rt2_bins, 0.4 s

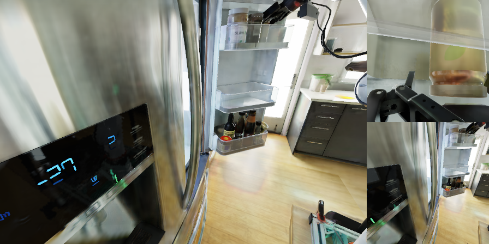R 480 -455 709, 79 -28 -55, 33 94 -1, 88. Camera 322 455 607, 52 -74 -43, -82 -57 -3

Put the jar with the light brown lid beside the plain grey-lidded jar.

0 128 128 128 128 128 128 1
